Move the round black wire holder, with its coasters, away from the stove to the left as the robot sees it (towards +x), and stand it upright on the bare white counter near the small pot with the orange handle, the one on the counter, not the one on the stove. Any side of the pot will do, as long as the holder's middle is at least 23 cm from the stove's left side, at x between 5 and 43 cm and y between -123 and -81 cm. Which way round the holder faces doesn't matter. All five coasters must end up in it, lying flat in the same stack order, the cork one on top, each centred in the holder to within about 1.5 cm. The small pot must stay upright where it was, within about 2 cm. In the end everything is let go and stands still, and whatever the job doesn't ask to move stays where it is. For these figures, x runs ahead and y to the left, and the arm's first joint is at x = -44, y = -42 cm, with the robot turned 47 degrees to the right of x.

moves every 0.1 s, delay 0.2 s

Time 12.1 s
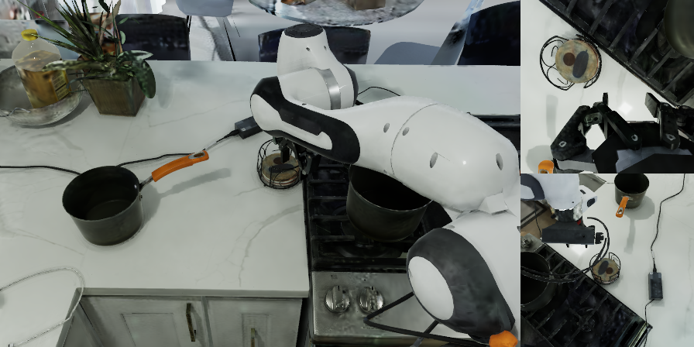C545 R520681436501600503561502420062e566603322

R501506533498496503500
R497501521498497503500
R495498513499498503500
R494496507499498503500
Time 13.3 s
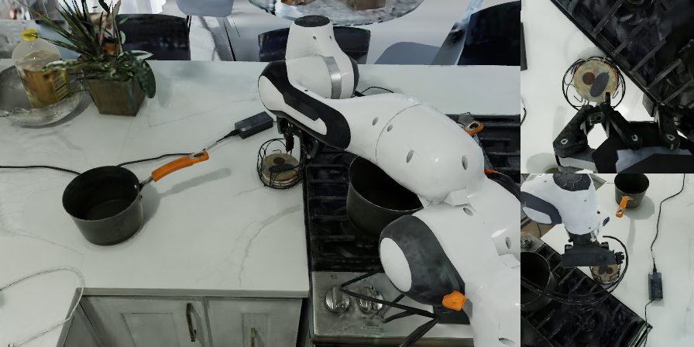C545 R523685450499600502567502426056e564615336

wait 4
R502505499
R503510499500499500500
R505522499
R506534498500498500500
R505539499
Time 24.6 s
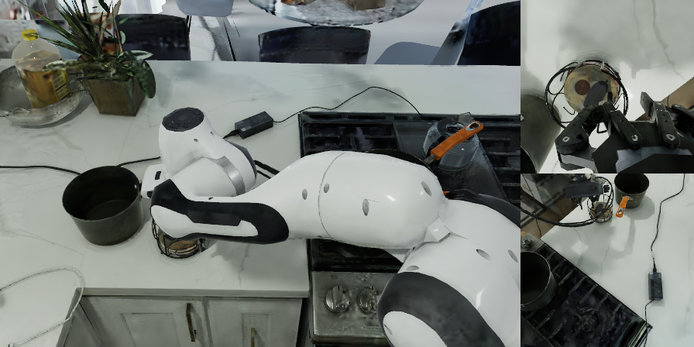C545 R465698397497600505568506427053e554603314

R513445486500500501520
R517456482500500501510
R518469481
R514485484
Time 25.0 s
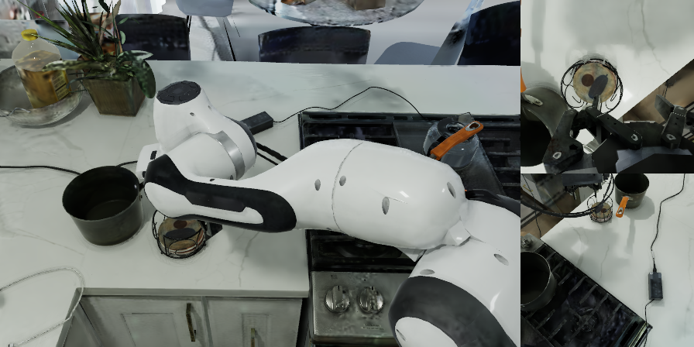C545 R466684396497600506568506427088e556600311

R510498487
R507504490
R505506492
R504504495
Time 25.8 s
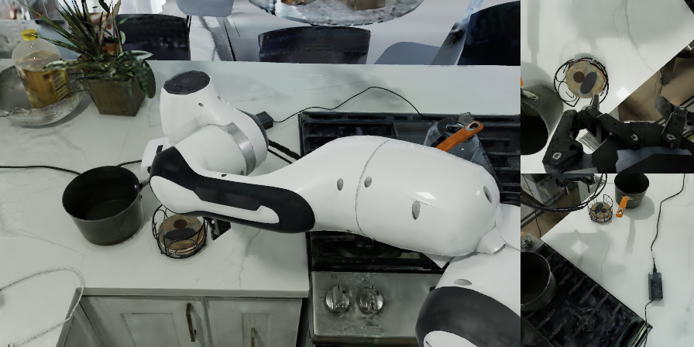C545 R470678391497600504568505427088e560596307

R498500501
R498500501
R499501501
hold
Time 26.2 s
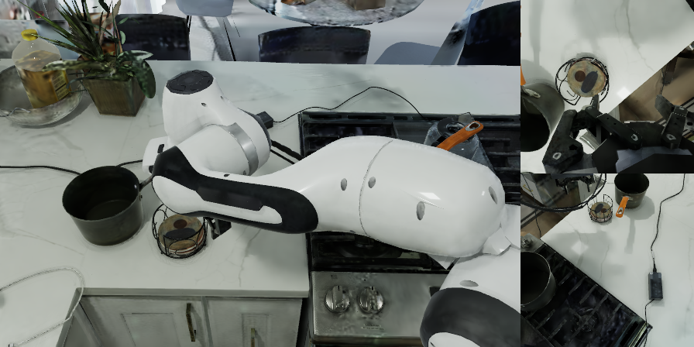C545 R470678391496600505568506427088e560596306

hold
hold
hold
hold
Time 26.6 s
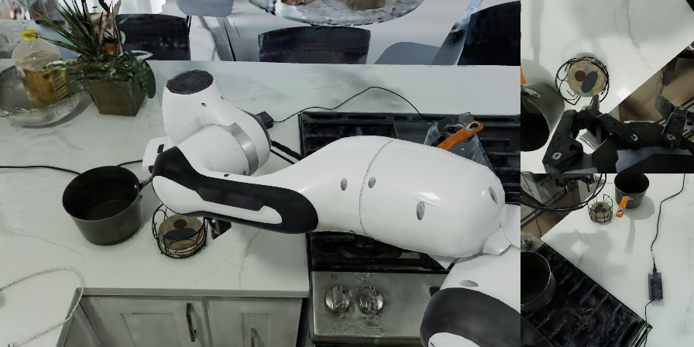C545 R470678391496600505568506427088e560596306

hold
hold
hold
hold
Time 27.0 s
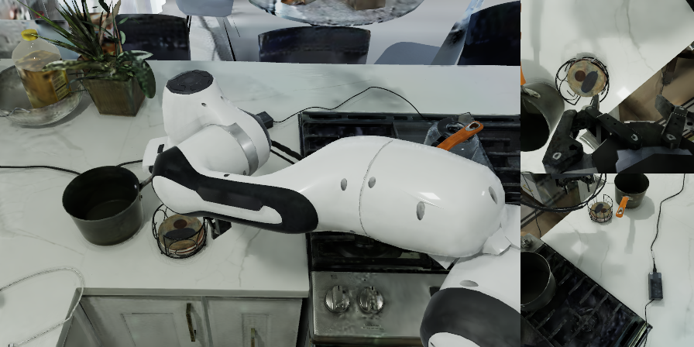C545 R470678391496600505568506427088e560596306

hold
hold
hold
hold
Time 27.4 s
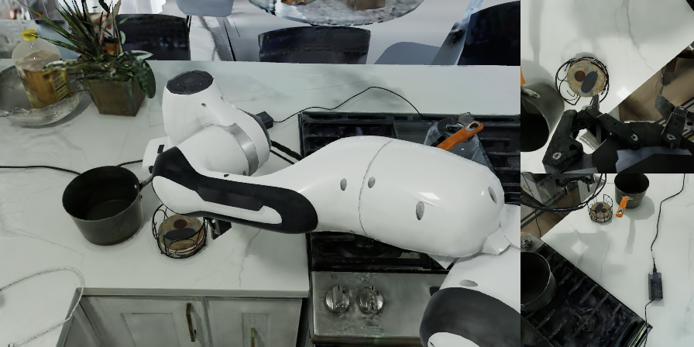C545 R470678391496600505568506427088e560596306

hold
hold
hold
hold
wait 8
done
